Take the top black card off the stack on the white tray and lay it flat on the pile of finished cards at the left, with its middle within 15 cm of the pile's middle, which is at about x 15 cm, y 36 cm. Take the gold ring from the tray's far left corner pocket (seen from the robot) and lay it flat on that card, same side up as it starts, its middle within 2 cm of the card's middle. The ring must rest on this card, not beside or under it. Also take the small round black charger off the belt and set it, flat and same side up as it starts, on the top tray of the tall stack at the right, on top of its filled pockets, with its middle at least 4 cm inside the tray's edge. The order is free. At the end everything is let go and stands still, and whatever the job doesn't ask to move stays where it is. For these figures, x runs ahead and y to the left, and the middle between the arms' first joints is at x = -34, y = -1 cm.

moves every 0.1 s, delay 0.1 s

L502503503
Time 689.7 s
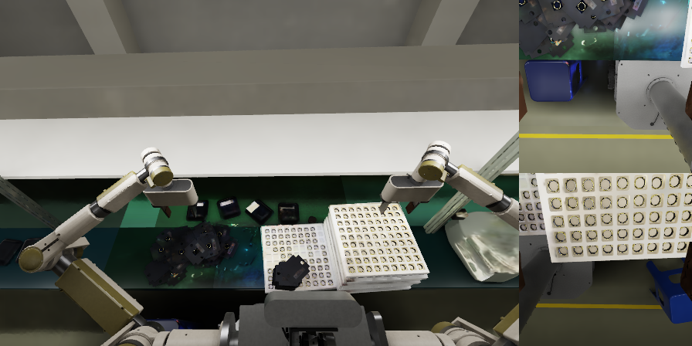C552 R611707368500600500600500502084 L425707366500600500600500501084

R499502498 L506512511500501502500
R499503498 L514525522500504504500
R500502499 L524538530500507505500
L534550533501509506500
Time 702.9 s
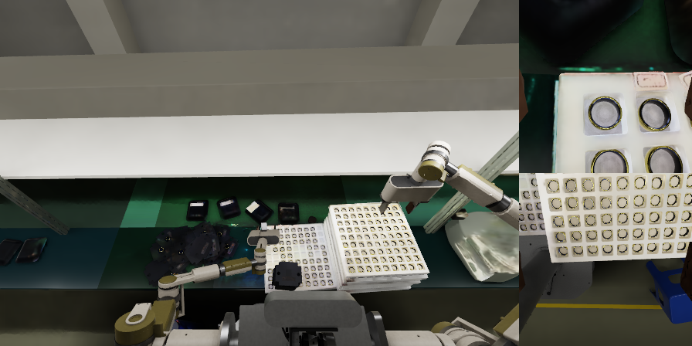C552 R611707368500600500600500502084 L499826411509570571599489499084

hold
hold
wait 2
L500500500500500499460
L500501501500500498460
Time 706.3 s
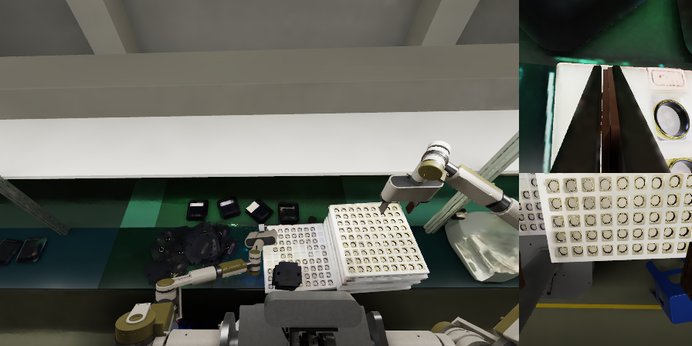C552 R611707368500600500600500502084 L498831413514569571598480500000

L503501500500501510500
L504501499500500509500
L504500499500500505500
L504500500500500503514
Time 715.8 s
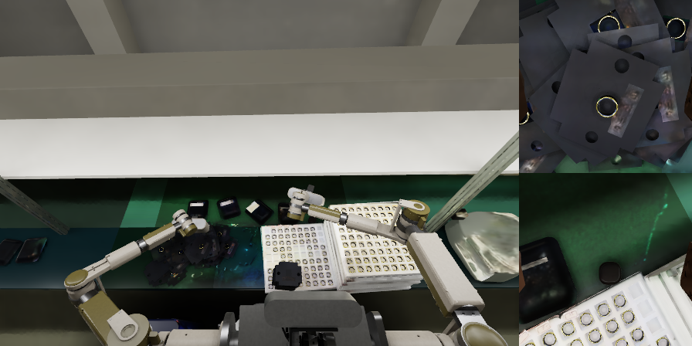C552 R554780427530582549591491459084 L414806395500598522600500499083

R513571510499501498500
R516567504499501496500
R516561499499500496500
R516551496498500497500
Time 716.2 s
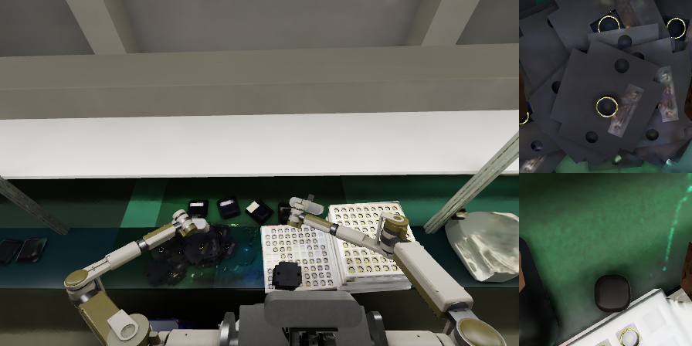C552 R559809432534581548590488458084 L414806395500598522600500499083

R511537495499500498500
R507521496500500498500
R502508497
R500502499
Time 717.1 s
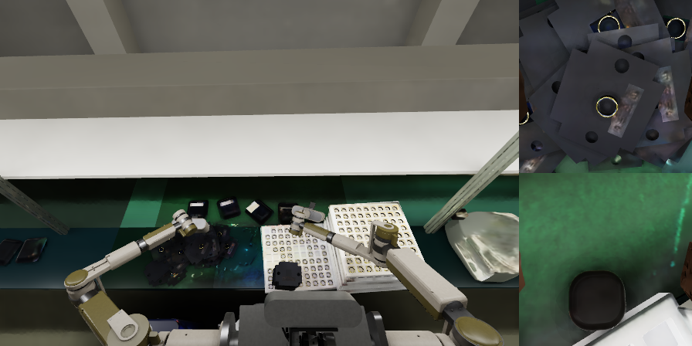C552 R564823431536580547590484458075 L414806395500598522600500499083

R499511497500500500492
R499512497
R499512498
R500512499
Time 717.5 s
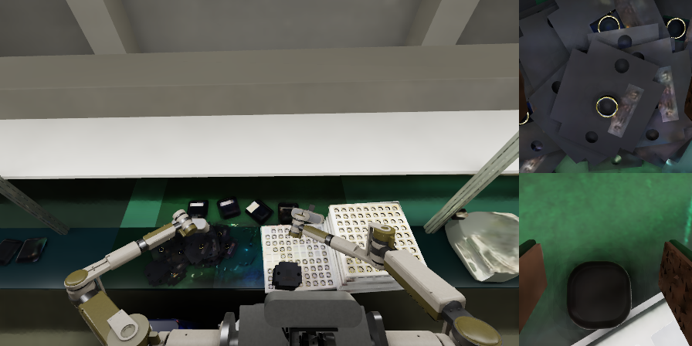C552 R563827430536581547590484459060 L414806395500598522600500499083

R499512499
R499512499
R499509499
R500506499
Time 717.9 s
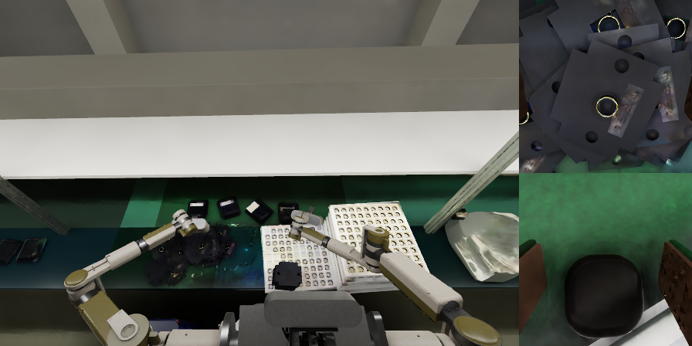C552 R563832430536581547590485459059 L414806395500598522600500499083

R500503500500500500476
R499501500500500500476
R500500500500500500492
R500500500500500500493
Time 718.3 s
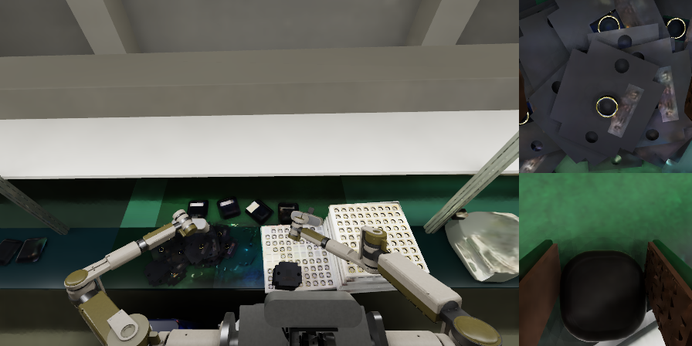C552 R563833430536581547590484458043 L414806395500598522600500499083

R500500500500500500493
hold
R500496501
R500493502
R500490503
R500488503
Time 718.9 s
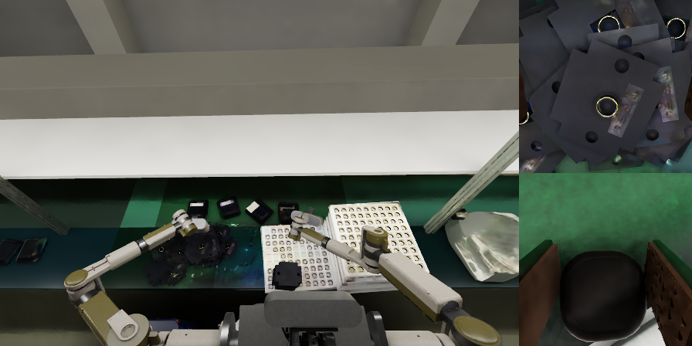C552 R563832430536581547590484459043 L414806395500598522600500499083

R500485502
R500482501
R501475498
R501469495
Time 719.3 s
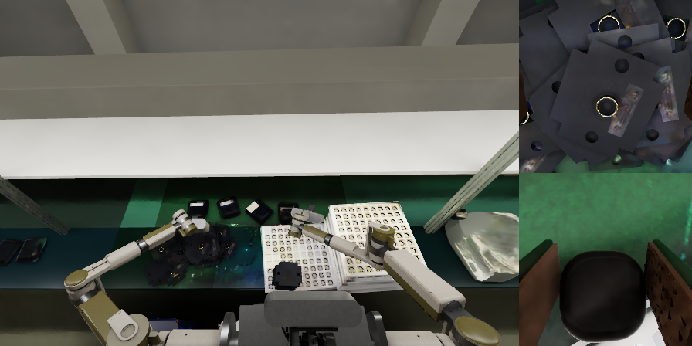C552 R563823429536581547590484459043 L414806395500598522600500499083

R501462495
R501457495
R501455493
R501455490
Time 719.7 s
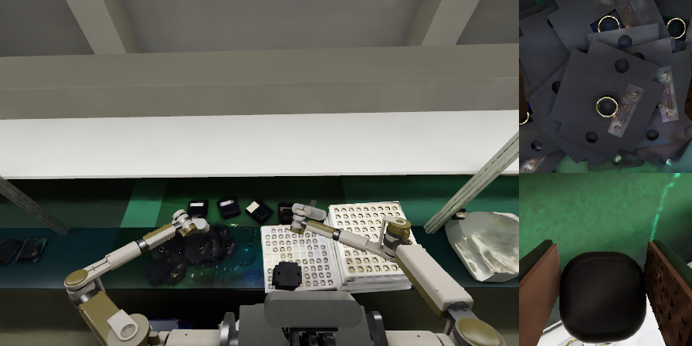C552 R563808426536581547590484459043 L414806395500598522600500499083

R499454486
R501455485
R501455481
R500455476
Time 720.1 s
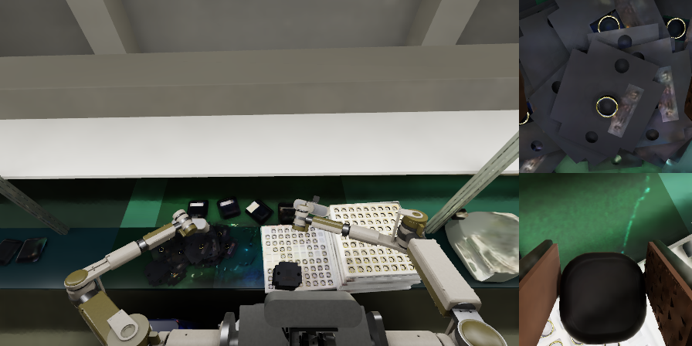C552 R563789419536581547590484459043 L414806395500598522600500499083

R500455472
R500454469
R499473483
R499493498
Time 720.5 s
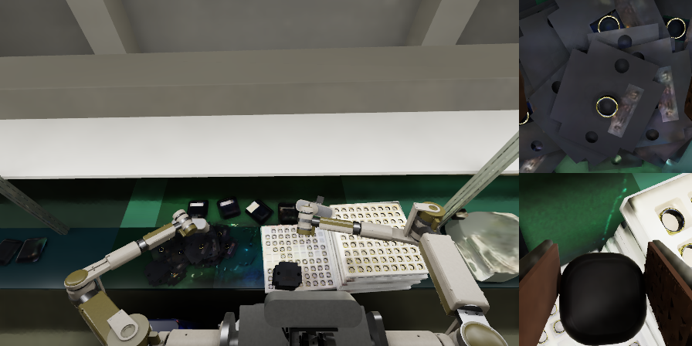C552 R563771407536581547590484459043 L414806395500598522600500499083

hold
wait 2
R509501498
R532504493
R556507486
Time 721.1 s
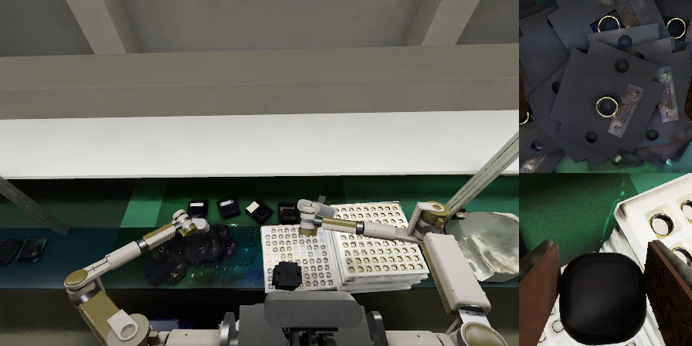C552 R566770407535581547590485459043 L414806395500598522600500499083

R567506480
R561504478
R542502482
R518501493
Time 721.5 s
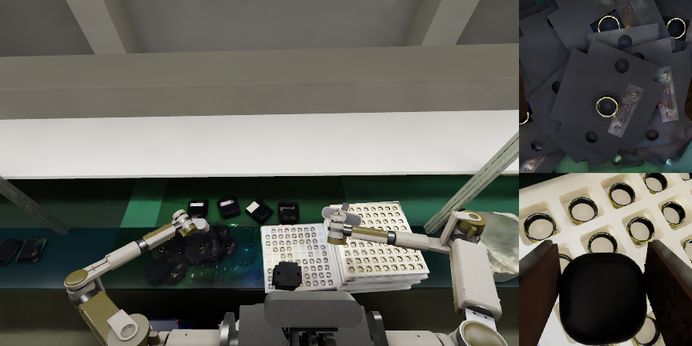C552 R591772398536581547590484459043 L414806395500598522600500499083

R504500499
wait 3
R500501500
R500502500
R500502500
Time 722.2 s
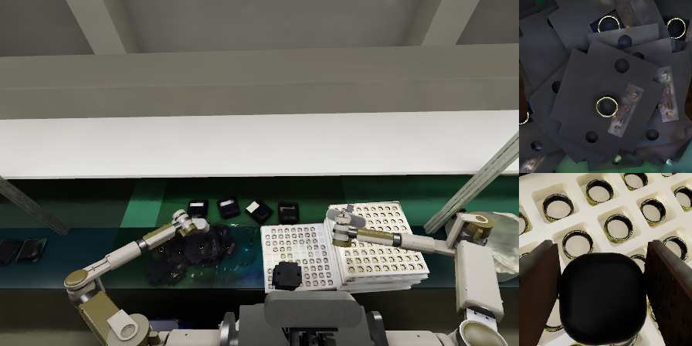C552 R593772397536581547590484459043 L414806395500598522600500499083

R500502500
R500503500
R500502500
R500502500
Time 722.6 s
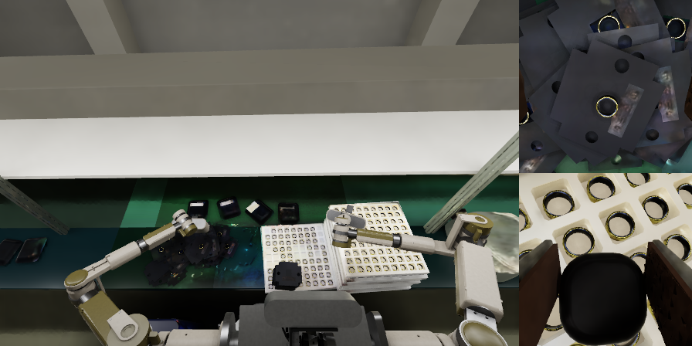C552 R593773397536581547590484459043 L414806395500598522600500499083

R500502500
R500503500
R500503500
R500502500
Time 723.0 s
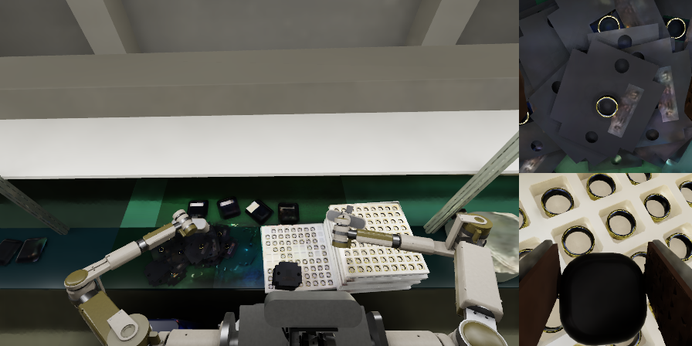C552 R593774397536581547590484459043 L414806395500598522600500499083

R500502500
R500503500
R500503500
R500502500
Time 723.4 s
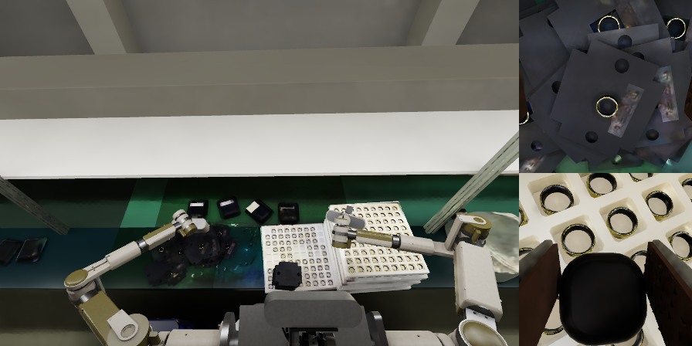C552 R593775397536581547590484459043 L414806395500598522600500499083

R500502500
R500502500
R500503500
R500503500
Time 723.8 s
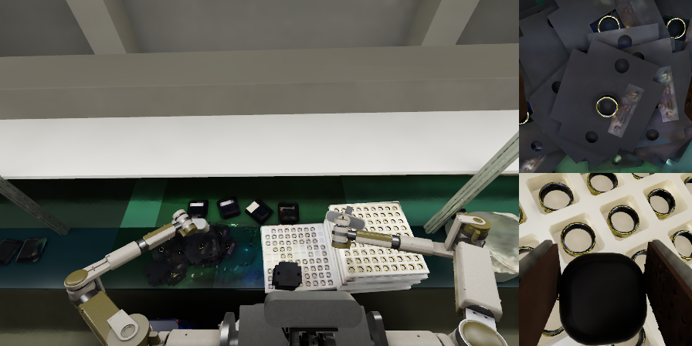C552 R593776397536581547590484459043 L414806395500598522600500499083

R500502500
R500500500
hold
R500500499
R500499499
hold
R500499500500500500519
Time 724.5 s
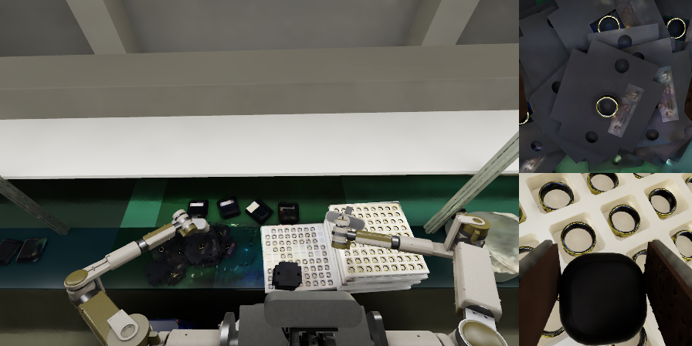C552 R593776397536580547590484459043 L414806395500598522600500499083

R500500500500500500519
R500500500500500500506
hold
R500495500
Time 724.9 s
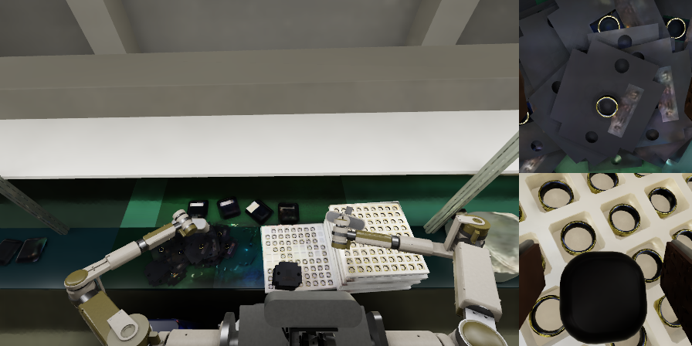C552 R593776397536580547590484459061 L414806395500598522600500499083

R500490500
R499479499500500500522
R499470498500500500522
R498466499501500500505
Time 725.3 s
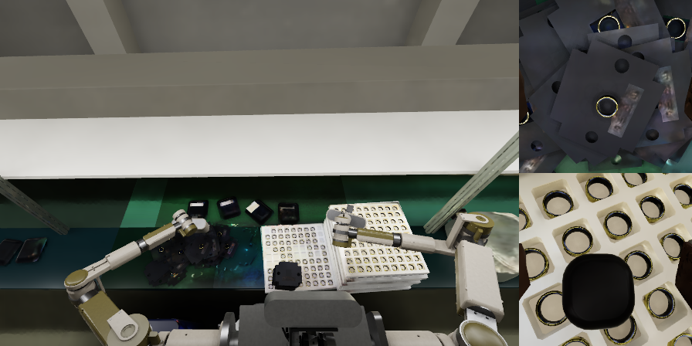C552 R593770396536581547590484459081 L414806395500598522600500499083

R497465498
R497469498
R497474498
R498486499
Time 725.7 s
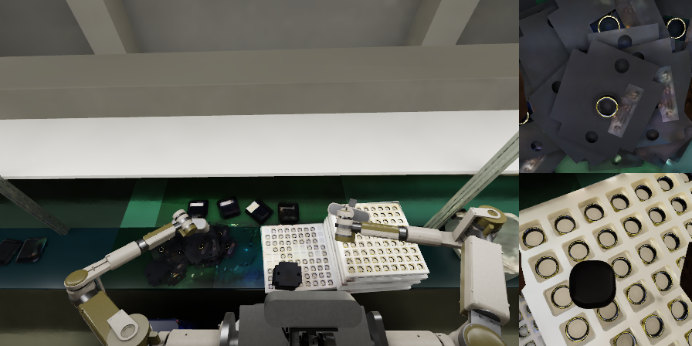C552 R592757395536581547590484458083 L414806395500598522600500499083

R499496501
hold
hold
hold
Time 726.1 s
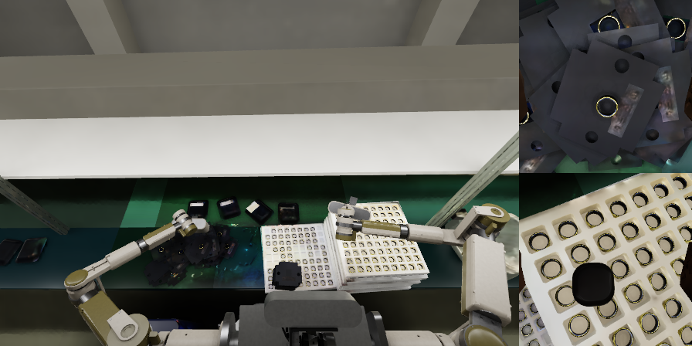C552 R592754395536580548590484458083 L414806395500598522600500499083

hold
hold
hold
hold
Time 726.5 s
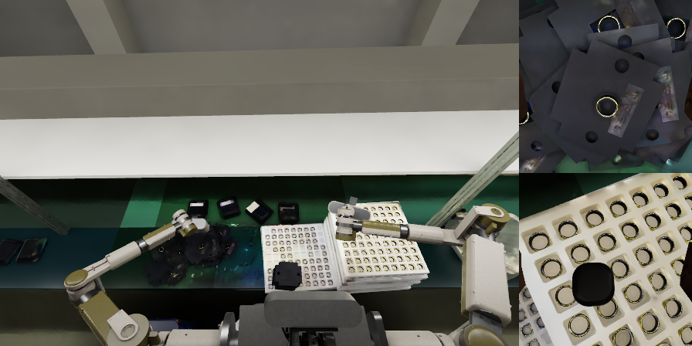C552 R592754395536580547590484458083 L414806395500598522600500499083

hold
hold
hold
hold
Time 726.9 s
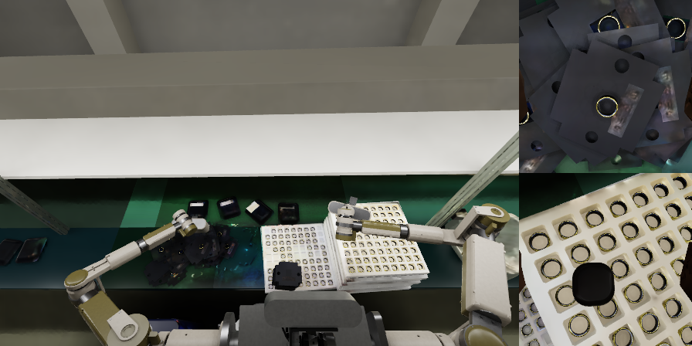C552 R592754395536580547590484458083 L414806395500598522600500499083

hold
hold
hold
hold
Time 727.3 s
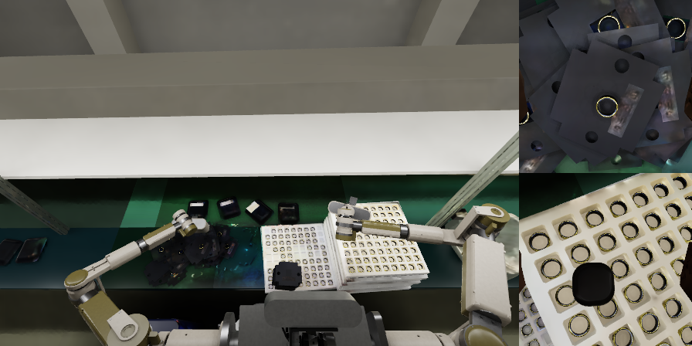C552 R592754395536580547590484458083 L414806395500598522600500499083

done
